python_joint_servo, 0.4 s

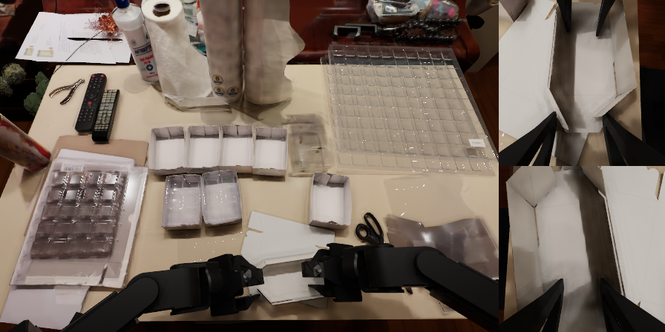R joints -44 35 72 -89 -44 37 44, 367 -63 16, 1 52 -86, 100 -1 1, 39. L joints 36 -40 -67 92 41 -33 -29, 354 67 20, 10 -70 -71, -99 -13 0, 50. Camera 319 79 635, 45 -1 -90, -1 -100 1
right.servo_j([-0.766, 0.605, 1.265, -1.548, -0.765, 0.641, 0.770])
right.gripper.move(0.039)
left.servo_j([0.620, -0.695, -1.164, 1.611, 0.710, -0.570, -0.512])
left.gripper.move(0.050)

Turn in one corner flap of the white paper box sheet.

right.servo_j([-0.762, 0.605, 1.273, -1.546, -0.765, 0.632, 0.790])
right.gripper.move(0.040)
left.servo_j([0.624, -0.662, -1.165, 1.600, 0.717, -0.567, -0.530])
left.gripper.move(0.025)
